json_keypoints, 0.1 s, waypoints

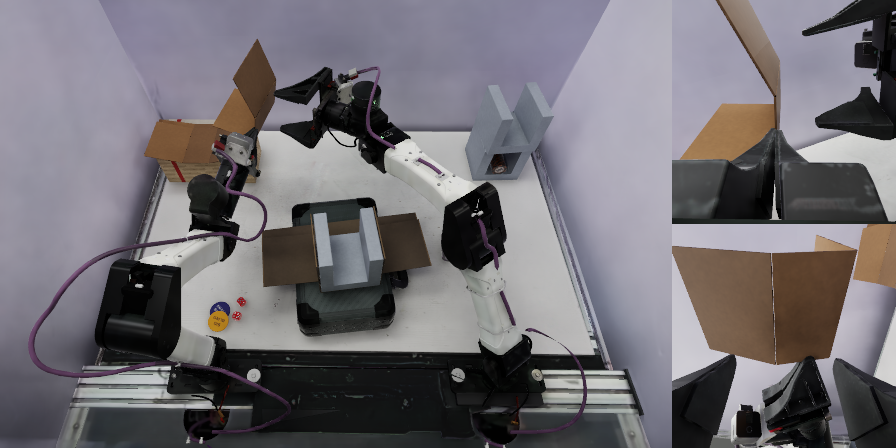R 470 145 348, 44 90 2, 1 1 -100, 91. L 430 211 324, 88 -32 36, -26 -94 -21, 2. Camera -203 21 949, 54 2 -84, 0 -100 -2
{"right": {"points": [416.9, 37.7, 346.1, 469.7, 144.4, 403.5, 470.6, 145.9, 292.5]}, "left": {"points": [325.0, 249.2, 281.6, 427.6, 200.7, 322.0, 433.1, 221.0, 326.6]}}

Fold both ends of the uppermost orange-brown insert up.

{"right": {"points": [417.4, 38.0, 346.6, 470.9, 145.3, 402.5, 470.2, 145.8, 291.1]}, "left": {"points": [323.6, 248.5, 288.9, 427.0, 198.8, 325.3, 428.6, 214.7, 337.2]}}
